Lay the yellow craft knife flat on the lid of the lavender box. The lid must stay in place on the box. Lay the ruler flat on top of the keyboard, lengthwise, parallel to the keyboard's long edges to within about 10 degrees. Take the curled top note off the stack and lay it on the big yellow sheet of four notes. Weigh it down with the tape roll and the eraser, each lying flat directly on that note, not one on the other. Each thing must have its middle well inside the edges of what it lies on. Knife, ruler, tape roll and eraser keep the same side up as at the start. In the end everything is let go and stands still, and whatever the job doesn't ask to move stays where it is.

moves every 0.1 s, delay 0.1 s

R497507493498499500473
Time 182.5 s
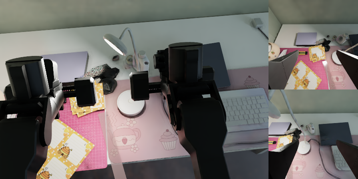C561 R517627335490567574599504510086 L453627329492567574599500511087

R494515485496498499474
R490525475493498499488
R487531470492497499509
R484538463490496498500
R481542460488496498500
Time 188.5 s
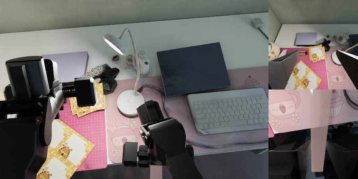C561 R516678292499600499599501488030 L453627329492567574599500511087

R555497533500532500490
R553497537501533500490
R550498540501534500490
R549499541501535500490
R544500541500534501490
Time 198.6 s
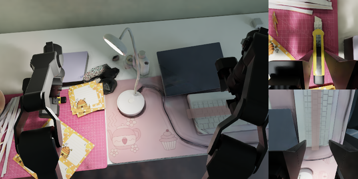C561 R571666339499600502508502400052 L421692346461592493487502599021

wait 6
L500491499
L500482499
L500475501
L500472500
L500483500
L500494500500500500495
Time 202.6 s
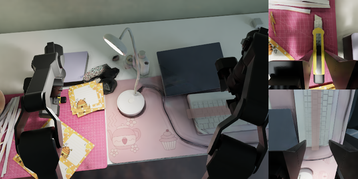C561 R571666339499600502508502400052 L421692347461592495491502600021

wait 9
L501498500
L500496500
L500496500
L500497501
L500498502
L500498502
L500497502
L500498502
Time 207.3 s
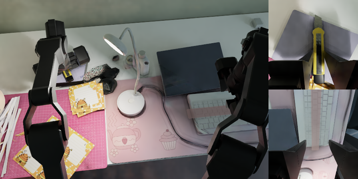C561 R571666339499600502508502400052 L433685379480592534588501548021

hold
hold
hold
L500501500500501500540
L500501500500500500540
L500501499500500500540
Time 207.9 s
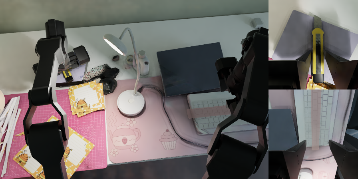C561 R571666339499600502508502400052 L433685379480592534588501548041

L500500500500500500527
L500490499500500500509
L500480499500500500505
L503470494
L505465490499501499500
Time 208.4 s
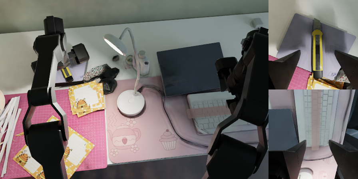C561 R571666339499600502508502400052 L433681378481592534588501547079

L512474479497504497500
L518482471496506495500
L526498460493509492500
L531506453491511490500
L528514456490512490500
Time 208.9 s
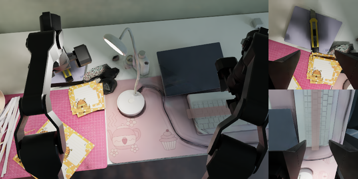C561 R571666339499600502508502400052 L441671364491596528592497540079

L525516463490511491500
L519515473492509493500
L514513480493507495500
L508507490497504497500
L503502496
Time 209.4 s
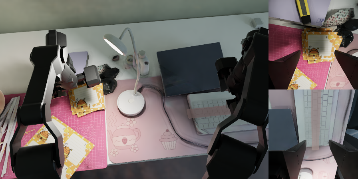C561 R571666339499600502508502400052 L451677350507599515596490526079

hold
hold
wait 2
L501511502
L502523504
L502527505
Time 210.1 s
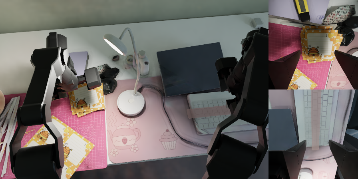C561 R571666339499600502508502400052 L451680349507599515596489525079

L502525505
L501518504
L501514502
L500506501
L500503501
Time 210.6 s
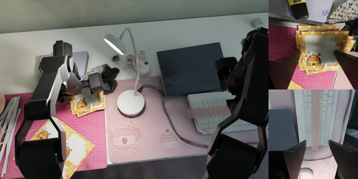C561 R571666339499600502508502400052 L452689351508599515596489525079

L500500501
hold
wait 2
L500501499500500500482
L500500500500500500482
L500500500500500500492
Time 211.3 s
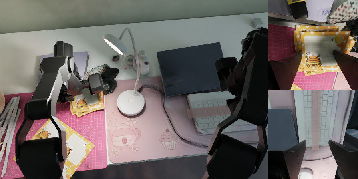C561 R571666339499600502508502400052 L452690351508599515596489525069

L499499501500500500494
L500500500500500500494
L500501500500500500494
L500501499500500500504
hold
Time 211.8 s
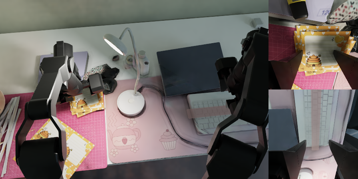C561 R571666339499600502508502400052 L452690351508599515596489525068

hold
L500499501
L499491499
L498483497
L499488497
L500495500
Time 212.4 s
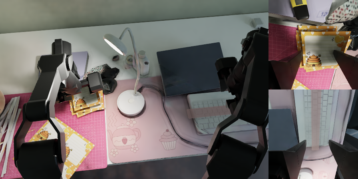C561 R571666339499600502508502400052 L452686351507599515596489525068

hold
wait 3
L498489493499499500500
L494478486
L486478471498497502500
L480486457495496503500
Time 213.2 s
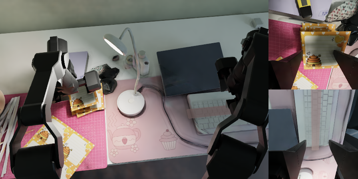C561 R571666339499600502508502400052 L450680347507599514596489527068

L476495447494495503500
L474498443494495502500
L475503445494495502500
L477506450494495502500
L480509455494496502500
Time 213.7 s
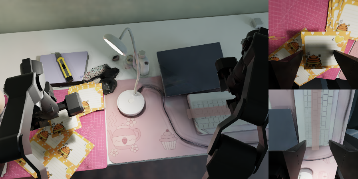C561 R571666339499600502508502400052 L438678321502600505594496535068

L482510460495496502500
L486516470497497502500
L490521478498498501500
L494522488
L497521495
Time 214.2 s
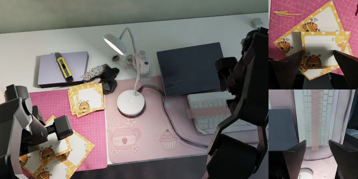C561 R571666339499600502508502400052 L431686306500600498592501540068

L499517499
L500513499
L500506499
L501502500
hold
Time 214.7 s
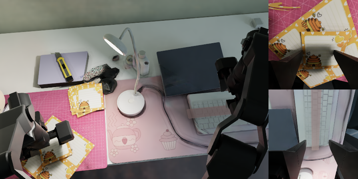C561 R571666339499600502508502400052 L430692305500600499592501540068

hold
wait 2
L500500499499500500517
L500500500500500500517
L500499500500500500511
hold
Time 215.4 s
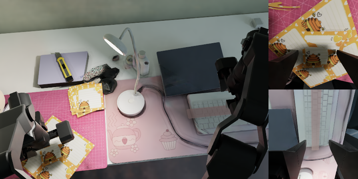C561 R571666339499600502508502400052 L430692305500600498592501540086

L500487500
L500476500
L503466506502502501500
L507463510503505502500
L517473529507513505500
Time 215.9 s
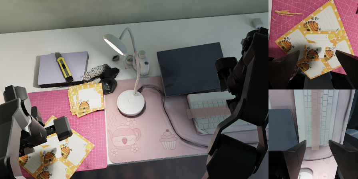C561 R571666339499600502508502400052 L431682306499600499592501538084

L526486542509520507500
L533496553512526508500
L537499557514529508500
L539500560515531506500
L539500560515531505500
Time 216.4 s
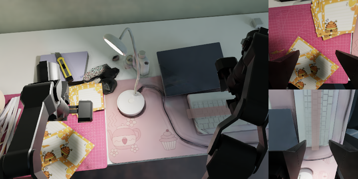C561 R571666339499600502508502400052 L446677329492597521600508500084

L539500559514531504500
L541500558513532503500
L541501558513534502500
L541501557513534501500
L542501557512535499500
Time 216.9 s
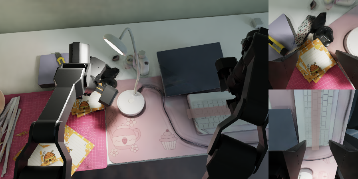C561 R571666339499600502508502400052 L467678358507589545584519450084

L542501556511535499500
L539502550510532498500
L535502545509530498500
L527502534506523498500
L520501525505518499500
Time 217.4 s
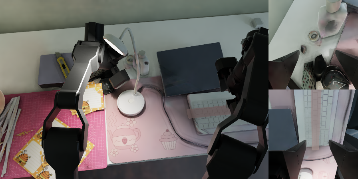C561 R571666339499600502508502400052 L487680382537580547547527416084

L510501512502509500500
L504501504
hold
hold
hold
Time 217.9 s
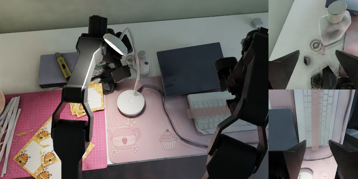C561 R571666339499600502508502400052 L491680387543579545537530412084

hold
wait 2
L499505501498496498463
L499510503496492495463
L499515506494488493477
L500518507493486492500
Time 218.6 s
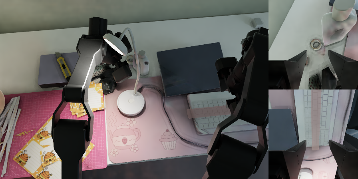C561 R571666339499600502508502400052 L491683388543579545545525414044

L503519509494488492508
L506519510496489493500
L509514511497493496500
L511511510498496498500
L509504509
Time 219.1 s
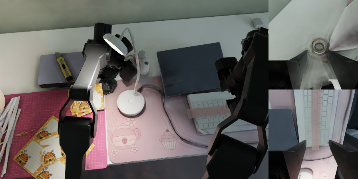C561 R571666339499600502508502400052 L493691392542578546562512422045

L507502506
L504500504
L502501501
hold
hold
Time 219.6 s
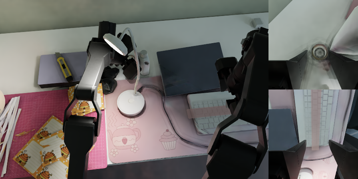C561 R571666339499600502508502400052 L496692394542578546562512423045

hold
L500501500500500499478
L500501500500500500478
L500500500500500500489
L501500499500500500492
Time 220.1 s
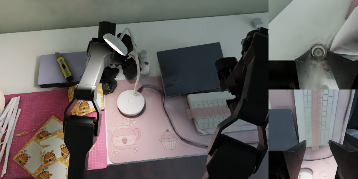C561 R571666339499600502508502400052 L496692395542578546562512423032

L500500500500500500492
L500500500500500500492
hold
hold
hold
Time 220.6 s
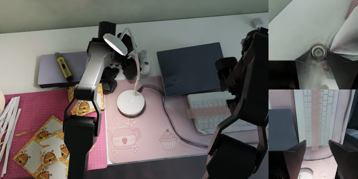C561 R571666339499600502508502400052 L496692394542578546562512423032

hold
L496492496
L493483492
L490475490
L489472490
L494482494
L498493497
